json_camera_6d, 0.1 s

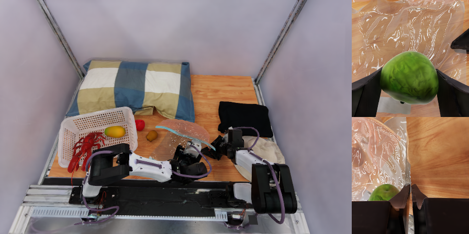R 138 169 945, -55 -2 84, 55 75 37, 5. L 49 178 908, 19 -49 85, 95 31 -3, 69. Camera 919, 2 -54 -84
{"right": {"position": [0.138, 0.169, 0.945], "rotation": [0.632, -0.665, 0.399, 0.549, 0.747, 0.374], "gripper": 0.005}, "left": {"position": [0.049, 0.178, 0.908], "rotation": [0.255, -0.812, -0.525, 0.949, 0.315, -0.027], "gripper": 0.069}}

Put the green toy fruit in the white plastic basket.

{"right": {"position": [0.140, 0.168, 0.946], "rotation": [0.639, -0.658, 0.397, 0.547, 0.752, 0.367], "gripper": 0.000}, "left": {"position": [0.053, 0.169, 0.876], "rotation": [0.173, -0.745, -0.645, 0.960, 0.275, -0.060], "gripper": 0.029}}
